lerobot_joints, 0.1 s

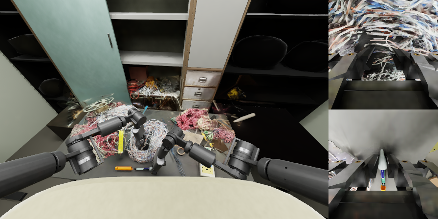R joints -51 107 34 -54 32 77 145, 387 71 20, 1 27 -96, -100 2 -1, 17. L joints -134 -103 147 -41 -29 75 -117, 584 167 17, 5 -3 -100, 95 -32 5, 37. Torso joints 185. Base. Camera 115 -1 800, 73 0 -68, 0 -100 0
{"right_j1.pos": -51.5, "right_j2.pos": 106.9, "right_j3.pos": 33.5, "right_j4.pos": -54.2, "right_j5.pos": 31.9, "right_j6.pos": 76.6, "right_j7.pos": 144.9, "right_grip.pos": 22, "left_j1.pos": -133.7, "left_j2.pos": -103.0, "left_j3.pos": 147.0, "left_j4.pos": -40.8, "left_j5.pos": -29.3, "left_j6.pos": 75.5, "left_j7.pos": -117.5, "left_grip.pos": 48, "t1.pos": 185.0, "forward.pos": 0.0, "left.pos": 0.0, "turn_left.pos": 0.0}

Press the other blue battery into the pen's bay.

{"right_j1.pos": -51.5, "right_j2.pos": 106.9, "right_j3.pos": 33.5, "right_j4.pos": -54.2, "right_j5.pos": 31.9, "right_j6.pos": 76.6, "right_j7.pos": 144.9, "right_grip.pos": 0, "left_j1.pos": -133.7, "left_j2.pos": -103.0, "left_j3.pos": 146.9, "left_j4.pos": -40.4, "left_j5.pos": -29.2, "left_j6.pos": 75.3, "left_j7.pos": -117.6, "left_grip.pos": 49, "t1.pos": 185.0, "forward.pos": 0.0, "left.pos": 0.0, "turn_left.pos": 0.1}
